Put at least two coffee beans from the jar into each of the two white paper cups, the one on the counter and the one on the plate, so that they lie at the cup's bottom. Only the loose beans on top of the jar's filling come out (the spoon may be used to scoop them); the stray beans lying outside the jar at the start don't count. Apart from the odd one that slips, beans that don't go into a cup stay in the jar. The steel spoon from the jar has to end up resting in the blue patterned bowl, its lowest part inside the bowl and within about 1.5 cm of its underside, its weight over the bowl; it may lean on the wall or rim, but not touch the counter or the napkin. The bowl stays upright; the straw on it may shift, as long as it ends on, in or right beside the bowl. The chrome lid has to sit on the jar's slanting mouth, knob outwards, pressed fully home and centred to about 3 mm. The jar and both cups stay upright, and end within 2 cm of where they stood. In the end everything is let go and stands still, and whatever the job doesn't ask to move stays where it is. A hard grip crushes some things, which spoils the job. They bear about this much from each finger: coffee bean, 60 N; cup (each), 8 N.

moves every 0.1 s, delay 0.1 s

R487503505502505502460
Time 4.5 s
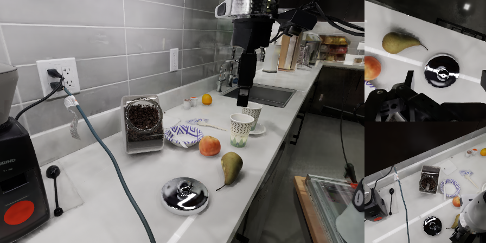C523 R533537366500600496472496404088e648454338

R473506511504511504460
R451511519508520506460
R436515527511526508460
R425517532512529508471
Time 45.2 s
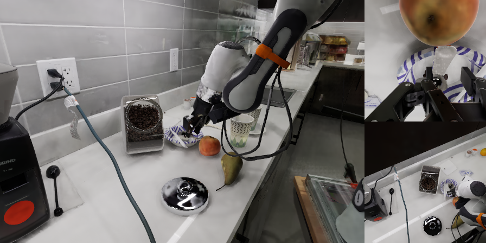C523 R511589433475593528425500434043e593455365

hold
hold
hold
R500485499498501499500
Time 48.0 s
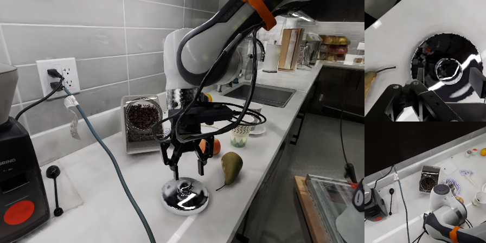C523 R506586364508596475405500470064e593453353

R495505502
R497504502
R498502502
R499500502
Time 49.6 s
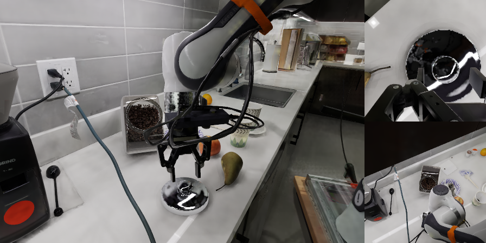C523 R504588364508596475404500472064e591453354

R499523494
R500521495
R500514497501500501488
R500507498501500502488
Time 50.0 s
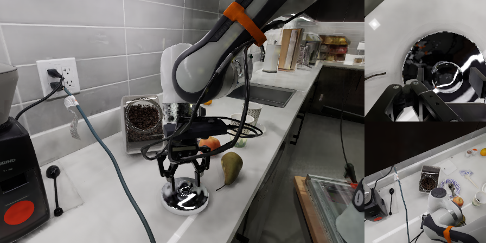C523 R504594362509596474404501473062e587455355

R500503498501500502492
hold
hold
hold
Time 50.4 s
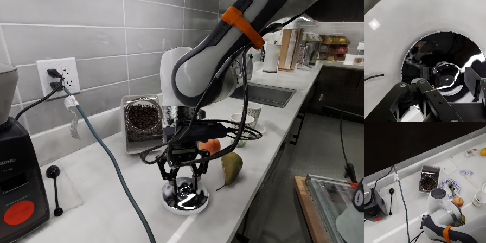C523 R504596362509596474404501473051e586456355

R502500498
R503500498
R503500499
R503499501
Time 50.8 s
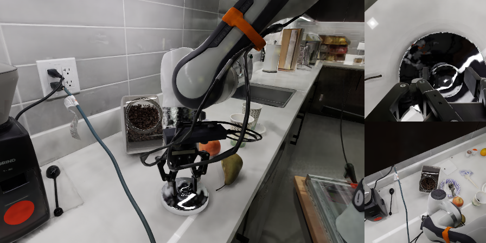C523 R503596362507597475404500473052e586456355

R503498501500500500488
R503498501500500500488
R502499501500499500491
hold
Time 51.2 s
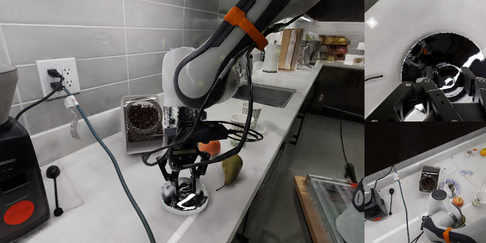C523 R504596362507597475404500473042e586455355

hold
hold
hold
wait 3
R500500501500500500460
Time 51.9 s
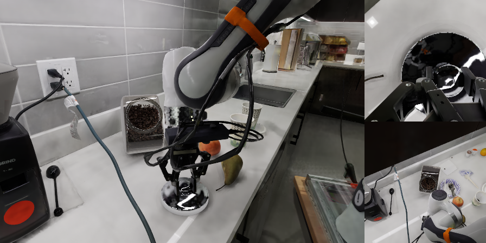C523 R504596362507597475404500472042e587455355

R500500500500500500460
R500500500500500500460
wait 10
R499486501501500500490
R499472502503500501490
R498448504506500501490
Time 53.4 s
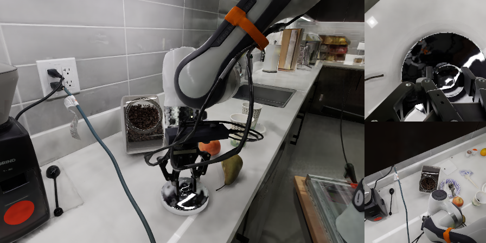C523 R504595362507597475404500472042e588455354

R498428505509500502490
R495415509512501502490
R492410514514501503490
R483419527518502504490
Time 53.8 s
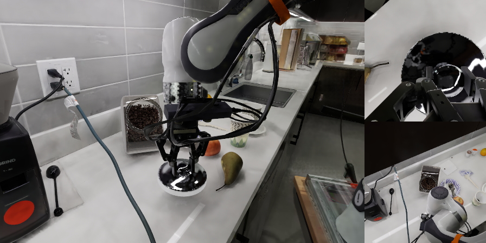C523 R502578363504598483404498471042e597451351

R475430538521502504490
R465450550523502505490
R457465557524502505490
R450477563525502505490
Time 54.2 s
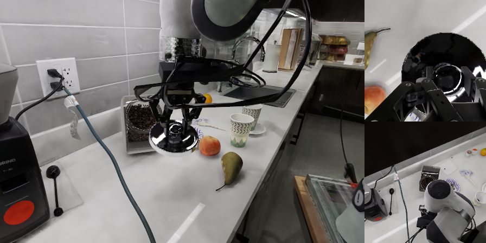C523 R495558374497600503405498470042e606449348

R444483567525503506490
R442490567523502506490
R443495566520502506490
R453503556514502504490
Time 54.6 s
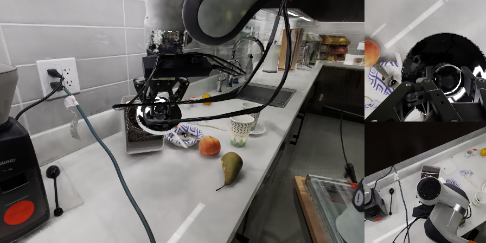C523 R484551391491596527405500470042e601450350

R463509547509502503490
R472511536505502502490
R478510528503501502490
R482505519503501502490
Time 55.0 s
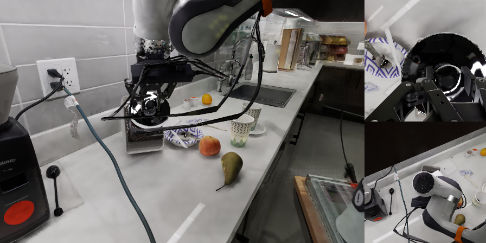C523 R477554403490593535404501471042e593453354

R485501513503501502490
R487498510
R488497508
R489498508
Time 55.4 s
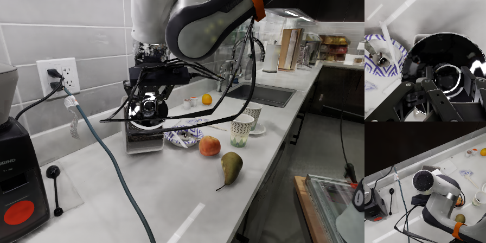C523 R475555405490593536404501471042e591454355

R489498508
R491500506
R493501505
R496501503
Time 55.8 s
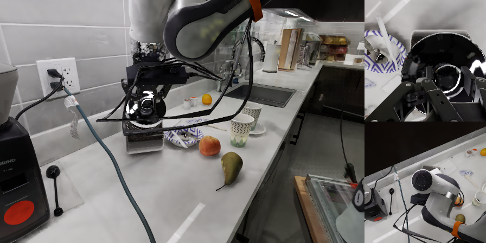C523 R473555406489592537404500472042e590454355

R498500501
hold
R501499498
R502499498
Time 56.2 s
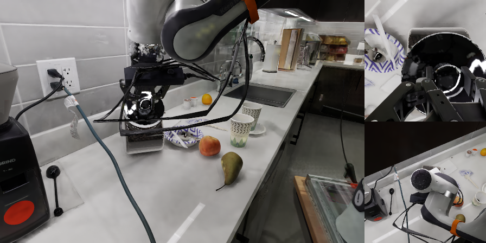C523 R472555407489592538404500472042e588455356

R502499499
R502499500
R503499500
R503499500
R502499499
R502499499
R502499499
R502499499
R502499499
R502499499
R502500499
R502500499
R503501499
R503501499
R502503501
R500504503
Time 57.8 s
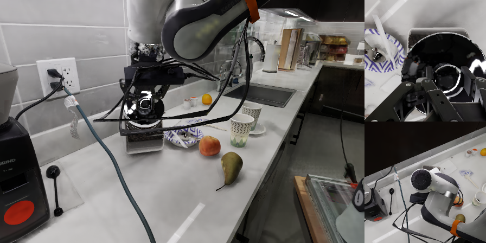C523 R472555407489592538404500472042e589454356

R499507505
R497510507
R497512506
R496513504501500501490
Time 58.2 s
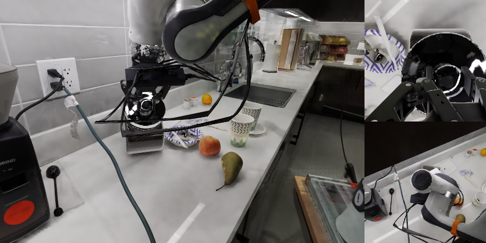C523 R473556407489592538404500472042e589454356

R494514504503500502490
R493514503506500503490
R493513503507500503490
R493513502508500503490
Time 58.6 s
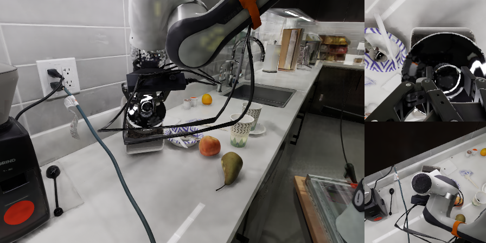C523 R473557408489590541404501472042e588455356

R494514503508500504490
R494514503508500504490
R494514504508500504490
R495513505508500503490
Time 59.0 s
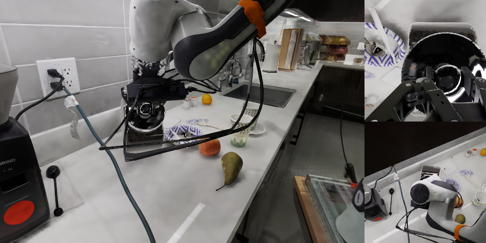C523 R472559409486586549404501471042e588455355

R496513506507500503490
R496512506505501502490
R497511507503501502490
R496509508
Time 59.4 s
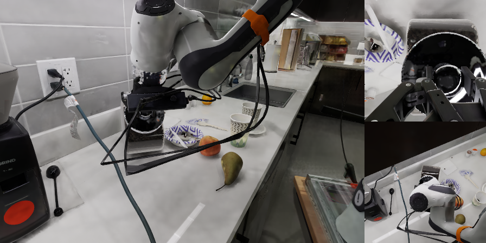C523 R472561409484582555404501471042e587455355

R497508507
R497507506
R497506505
R497506505
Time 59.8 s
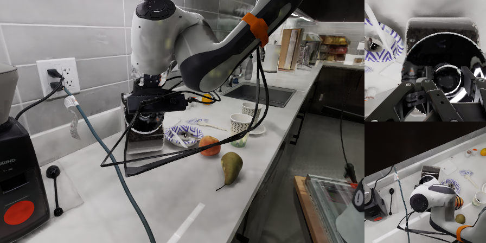C523 R472561409483581556404500471042e586455355

R497506504
R497506504
R498505504
R498504503
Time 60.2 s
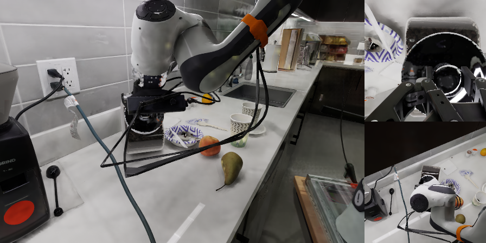C523 R472562410483581556404500472042e586455355

R498502501
R499502500
R499501500
R499501500
R499501500
hold
R499501500500500499525
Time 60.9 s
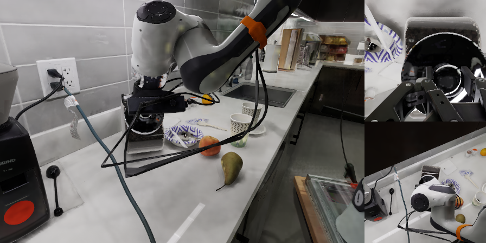C523 R471563411483581556404499471042e586456355

R499501500500500499525
R499501500500500499525
R499500500500500499516
R499498499500500500507
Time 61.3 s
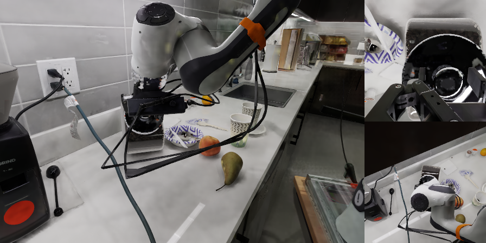C523 R472564411483581556404500472063e585456356

R499496499
R500496499
R501497498
R501497498
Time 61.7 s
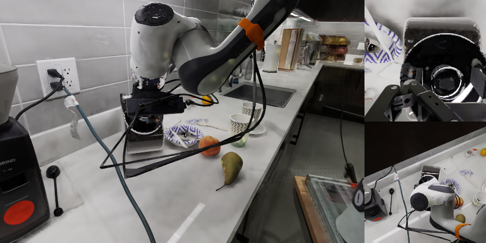C523 R471563411483581556404500472067e585456356

R502498498
R502498498
R502498498
R502498498
R502498498
R504491491
R506483484
R509475476
R513469469
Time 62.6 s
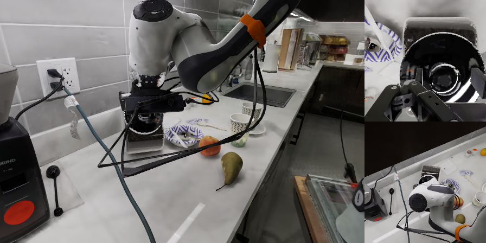C523 R471561409483581557404500472067e586455355

R514472471
R515477475
R514487485
R511496493
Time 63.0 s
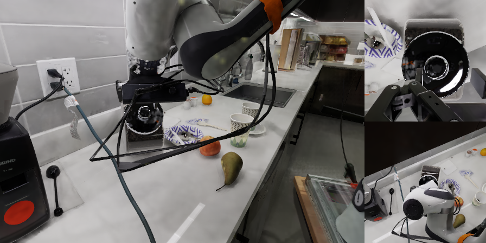C523 R472552401483580557404500472067e592453352

R509502498
R507505500
R506505500
R505504500
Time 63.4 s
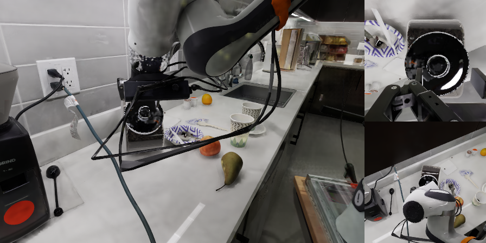C523 R473551400483581557404500472067e594452351

R504503500
R503501501
hold
hold
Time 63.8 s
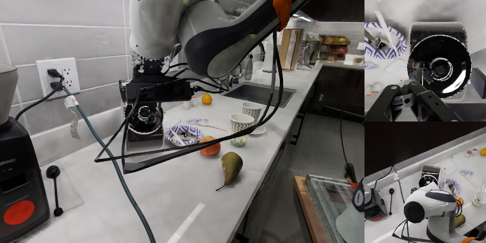C523 R475552399484581557404501472067e594452351

hold
R498500500
R497501499
R497501499
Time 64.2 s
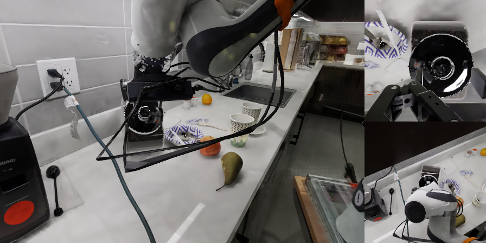C523 R475551400484581557404501472067e594452351

R498501500
hold
hold
hold
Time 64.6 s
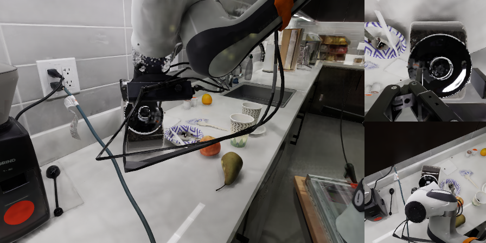C523 R475551400483581556404500472067e594452351

hold
hold
hold
hold
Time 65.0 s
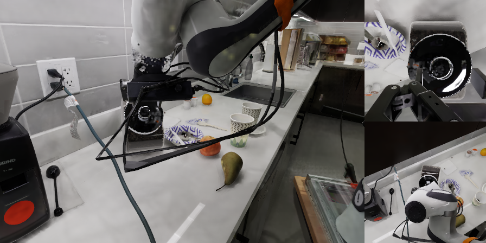C523 R475551400483581556404500472067e594452351

hold
hold
hold
hold
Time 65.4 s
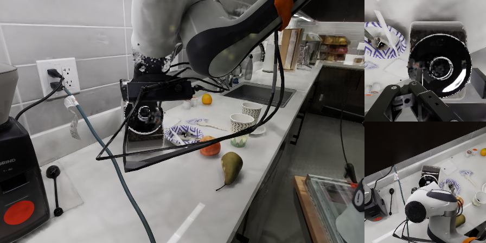C523 R475551400483581556404500472067e594452351

hold
hold
hold
hold
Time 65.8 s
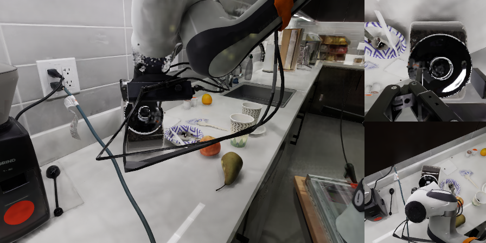C523 R475551400483581556404500472067e594452351

done
